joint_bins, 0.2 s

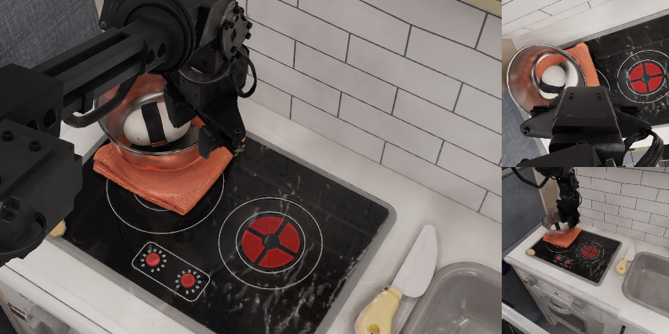R joints 11 21 8 8 57 22, 356 92 80, 5 13 -99, -27 -95 -14, 32. Camera 43 -174 616, 47 32 -82, 56 -83 0

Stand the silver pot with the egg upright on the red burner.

128 129 127 128 130 131 144
